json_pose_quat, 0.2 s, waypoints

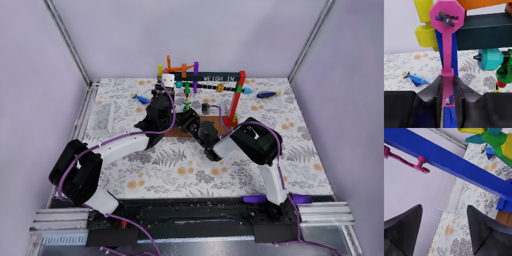R 384 88 145, 80 60 8, 33 -32 -89, 60. L 417 113 274, 100 -2 1, -2 -100 -9, 14. Camera -199 42 899, 57 -4 -82, -3 -100 2
{"right": {"position": [0.384, 0.088, 0.145], "rotation": [0.564, -0.660, 0.153, -0.472], "gripper": 0.060}, "left": {"position": [0.417, 0.113, 0.274], "rotation": [0.026, -0.702, 0.041, -0.711], "gripper": 0.014}}

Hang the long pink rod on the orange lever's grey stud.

{"left": {"position": [0.418, 0.107, 0.272], "rotation": [0.001, -0.699, 0.016, -0.715], "gripper": 0.000}}
